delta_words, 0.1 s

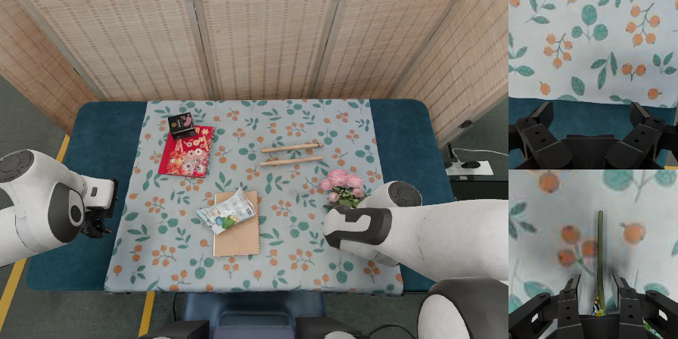R 306 854 173, -1 100 0, -100 -1 -2, 34. L -414 726 186, 0 100 0, 3 0 -100, 85. Camera 878, -1 91 41, 100 1 0

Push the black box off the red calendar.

R up 2 tipaway 0 open 1 L right 0 tipaway 0
